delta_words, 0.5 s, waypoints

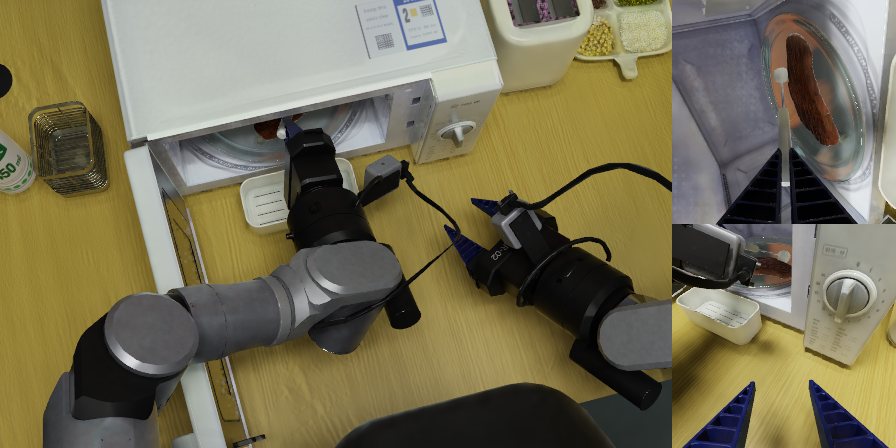R 162 1022 281, -62 47 63, 71 0 70, 49. L -60 993 391, -24 44 86, -7 88 -47, 9. Camera 1124, 0 97 26, 100 0 0

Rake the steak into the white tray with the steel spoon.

R right 0 open 1 L left 1 up 34 near 31 tipnear 16 cw 1 tipleft 1 close 9
